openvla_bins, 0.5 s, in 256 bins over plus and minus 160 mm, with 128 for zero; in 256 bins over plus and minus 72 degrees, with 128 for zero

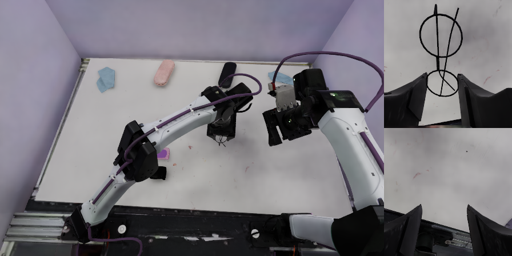R 279 31 678, -11 20 97, 94 -29 17, 64. L 109 29 788, 15 24 96, 98 7 -17, 43. Camera 778, 0 -49 -87

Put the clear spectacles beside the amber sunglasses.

147 128 128 128 128 128 188 128 128 128 128 128 128 0
